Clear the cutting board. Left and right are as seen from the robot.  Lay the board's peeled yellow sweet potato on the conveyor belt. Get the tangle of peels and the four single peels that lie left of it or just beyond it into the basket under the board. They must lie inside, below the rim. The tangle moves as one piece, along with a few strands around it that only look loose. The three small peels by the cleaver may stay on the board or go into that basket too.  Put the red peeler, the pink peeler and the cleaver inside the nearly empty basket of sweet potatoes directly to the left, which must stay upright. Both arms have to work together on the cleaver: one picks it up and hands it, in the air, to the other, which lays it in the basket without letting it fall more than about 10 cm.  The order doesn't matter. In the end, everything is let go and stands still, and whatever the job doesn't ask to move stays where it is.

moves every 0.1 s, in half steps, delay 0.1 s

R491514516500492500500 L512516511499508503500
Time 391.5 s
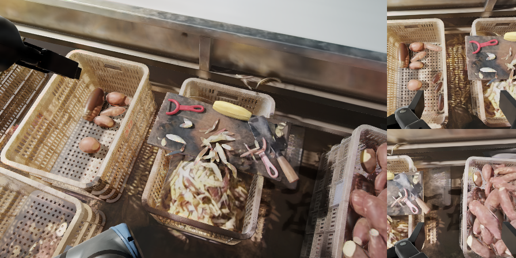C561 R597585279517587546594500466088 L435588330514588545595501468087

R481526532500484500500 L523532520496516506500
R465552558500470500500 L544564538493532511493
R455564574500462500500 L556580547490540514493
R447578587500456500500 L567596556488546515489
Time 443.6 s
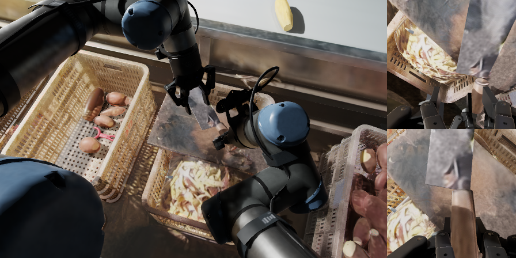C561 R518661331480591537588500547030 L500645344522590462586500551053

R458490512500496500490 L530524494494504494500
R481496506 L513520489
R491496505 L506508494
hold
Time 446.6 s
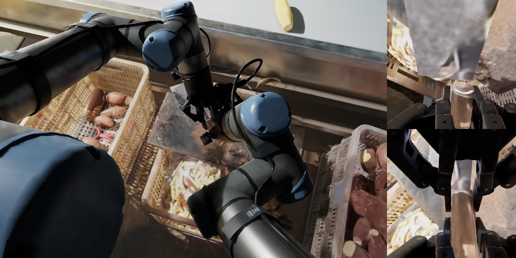C561 R511659333479591537587500549034 L508659338525587456587500549028

R499500498500500500518
R499500498500500500506
hold
R505482490
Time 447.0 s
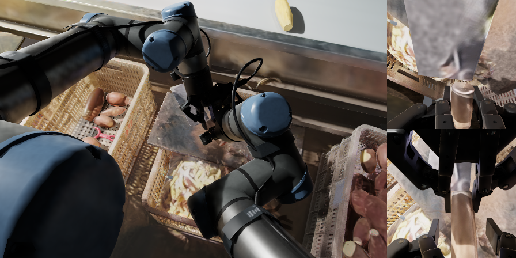C561 R511659334479590537587500549057 L508659338525587456587500549028

R509464482
R523432467500500500505
R534416457500500500505
R561420442500514500506 L480500503500504500490
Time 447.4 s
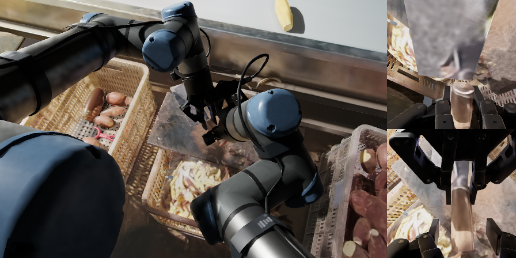C561 R514651330479591537587500549060 L508659338525587456587500549028

R580438435500528500500 L459500503502508499490
R599462431500538500500 L422500507501514497490
R604468434500536500500 L402500510503518497490
R608476432500536500505 L378500513503524497490
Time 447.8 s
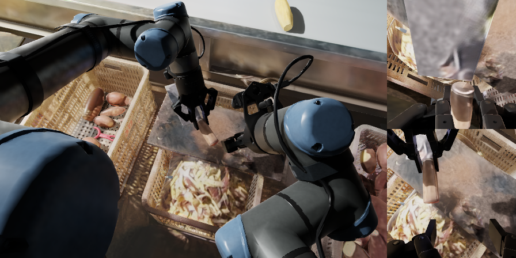C561 R528640318485591540594500535064 L499659339523587455590499544028

R606476433500536500505 L371500511505526496490
R599478435500534500505 L363500512504528494490
R590478442500532500500 L363500512504528494490
R566484459500524500500 L363500514504528494490
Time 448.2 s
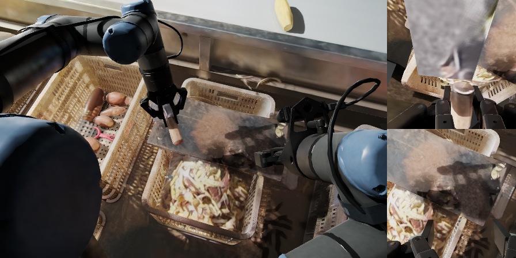C561 R546636307494591542599500513069 L476660341518587454596495528028

R546490472500516500500 L365500513504526494490
R521498487500506500500 L365502511504526494490
R508500493 L363502512505528496490
L363500512505528496490
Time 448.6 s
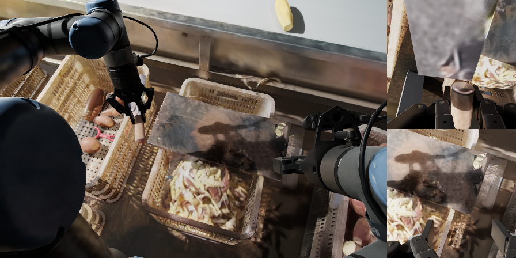C561 R554634302498591542600500504069 L452661343513588454599492511028

L363500514505528496490
L363504512503528495490
L365510511503528495490
L369528512504530494490
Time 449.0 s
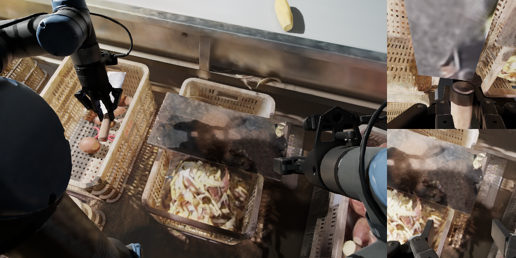C561 R554634302498591542600500504069 L427661345507589454599489493028

L374544513506532494490
L392576506505526496490
L406594504501516497490
L439618499
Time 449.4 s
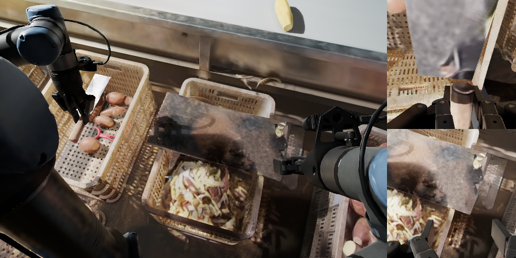C561 R554634302498591542600500504069 L406671347502590456596486476028

L456624500
L482634496
L490634495
L498636494
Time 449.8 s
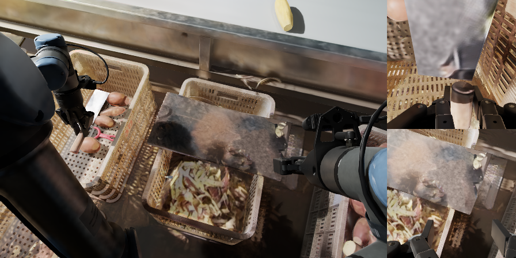C561 R554634302498591542600500504069 L399693347501590456596486474028

L496634495
L496634495
L496636493
L497628492
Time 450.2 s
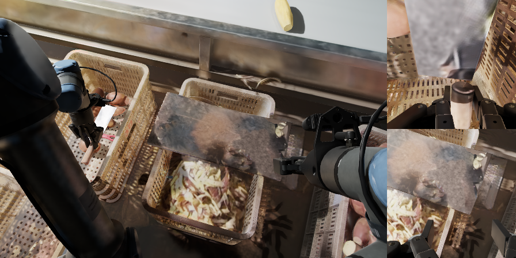C561 R554634302498591542600500504069 L399718347501590456596486474028

L497620492
L498598494
L497582497
L497568497
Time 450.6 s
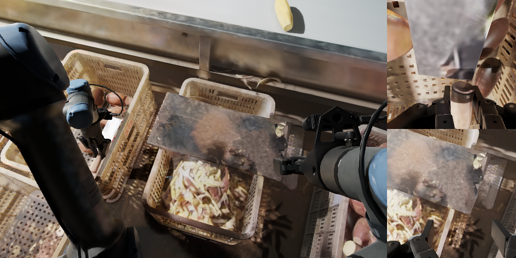C561 R554634302498591542600500504069 L399738345501590456596486474028

L497566497
L497556497
L497544497
L497522499500500500520
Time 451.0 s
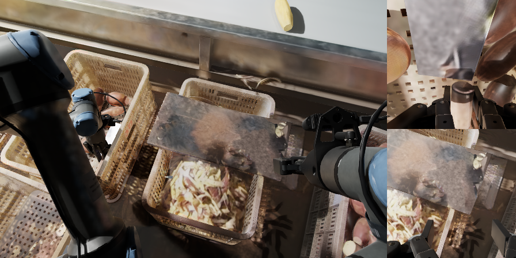C561 R554634302498591542600500504069 L398749345501590456596486474028

L497508499500500500520
L496498501500500500520
L498498501500500500512
hold
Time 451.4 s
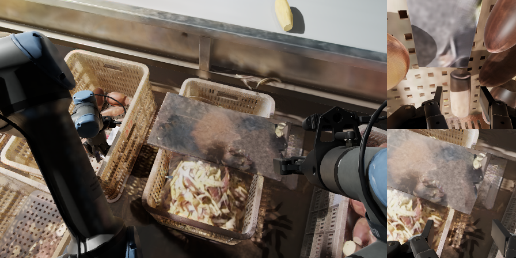C561 R554634302498591542600500504069 L398751344501590456595486474047

hold
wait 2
L497476505
L498456507
L499424511
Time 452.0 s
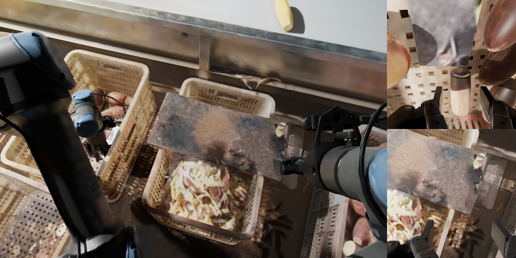C561 R554634302498591542600500504069 L398749345501590456596486474047

L502410512
L504390513
L506386511
L504378507
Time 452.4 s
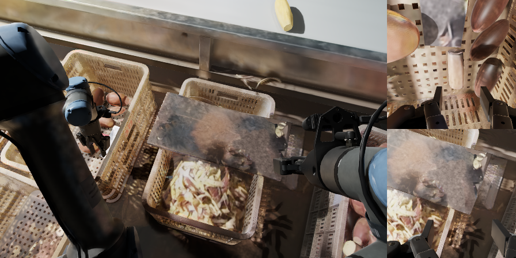C561 R554634302498591542600500504069 L398732347501590456596486474047

L506374504
L506372504
L506372506
L505372509
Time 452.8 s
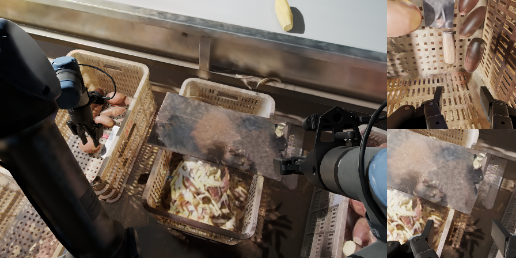C561 R554634302498591542600500504069 L398709348501590456596486474047

L507370508
L509372509503500501500
L513372508504500501500
L519374513524502503500
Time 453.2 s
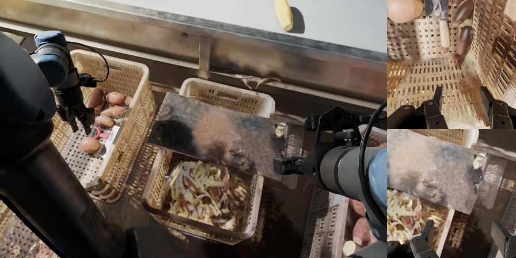C561 R554634302498591542600500504069 L399686349501590456596486474047

L525374517541502503500
L527384518550502504500
L527394518546502504500
L521426512532502502500
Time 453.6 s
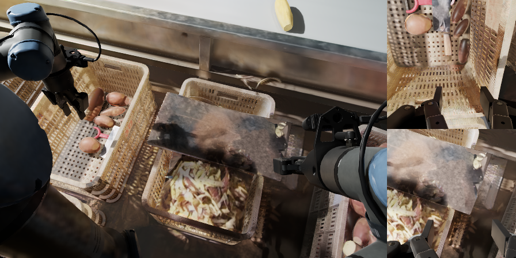C561 R554634302498591542600500504069 L403664352499598478596495471047

L515448508523502501500
L509480503511500501500
L504492501
hold
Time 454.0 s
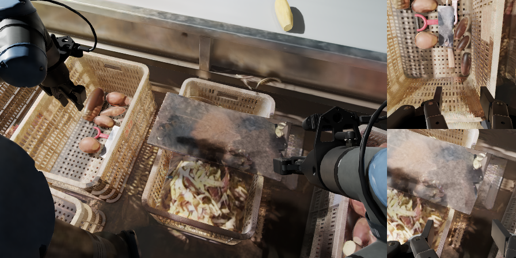C561 R554634302498591542600500504069 L405655353497600492595500470047

hold
hold
hold
hold
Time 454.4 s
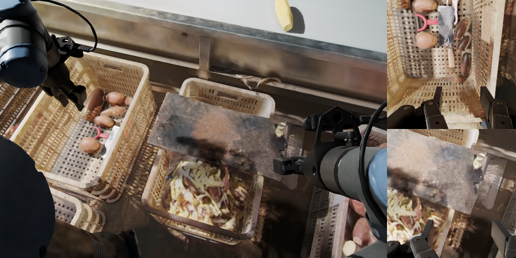C561 R554634302498591542600500504069 L406655353497600492595500470047

hold
hold
hold
hold
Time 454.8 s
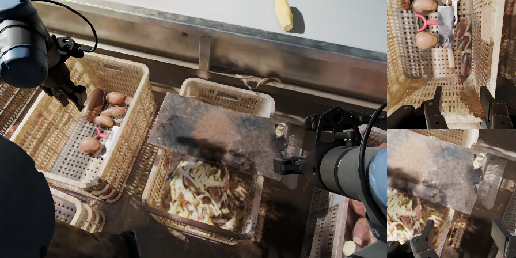C561 R554634302498591542600500504069 L406655353497600492595500470047

hold
hold
hold
hold
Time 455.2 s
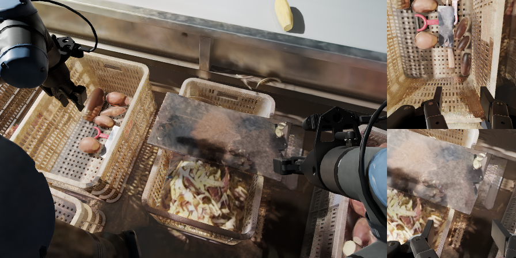C561 R554634302498591542600500504069 L406656353497600492595500470047

done
